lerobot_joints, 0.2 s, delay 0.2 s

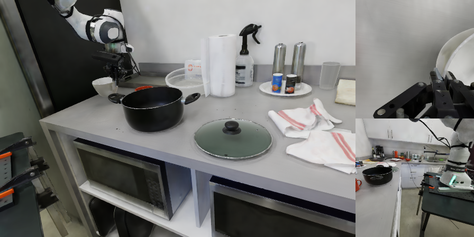R joints 9 56 26 -79 -11 130 -3, 622 389 100, -12 21 -97, -56 79 24, 5. Camera 265 -673 385, 50 75 -43, 80 -59 -10
{"j1.pos": 8.7, "j2.pos": 56.0, "j3.pos": 26.0, "j4.pos": -78.8, "j5.pos": -11.0, "j6.pos": 130.5, "j7.pos": -3.5, "grip.pos": 6}

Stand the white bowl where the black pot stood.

{"j1.pos": -3.7, "j2.pos": 44.5, "j3.pos": 26.8, "j4.pos": -102.9, "j5.pos": -10.2, "j6.pos": 140.3, "j7.pos": -10.4, "grip.pos": 0}
